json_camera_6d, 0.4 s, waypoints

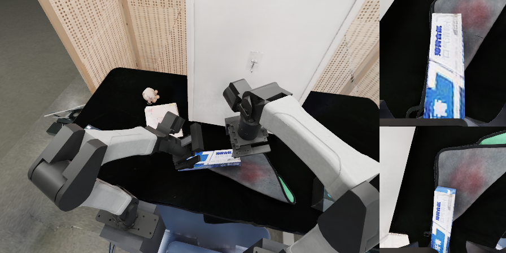R 130 55 647, 15 39 91, 15 90 -41, 73. L 0 127 779, 67 36 65, 8 84 -54, 52. Camera 725, -1 -62 -78
{"right": {"position": [0.130, 0.055, 0.647], "rotation": [0.978, -0.197, -0.073, 0.151, 0.899, -0.411], "gripper": 0.073}, "left": {"position": [0.000, 0.127, 0.779], "rotation": [0.735, -0.418, -0.533, 0.082, 0.836, -0.543], "gripper": 0.052}}

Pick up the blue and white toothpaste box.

{"right": {"position": [0.129, 0.055, 0.647], "rotation": [0.978, -0.197, -0.073, 0.151, 0.900, -0.410], "gripper": 0.073}, "left": {"position": [-0.004, 0.136, 0.779], "rotation": [0.745, -0.425, -0.514, 0.080, 0.823, -0.563], "gripper": 0.067}}
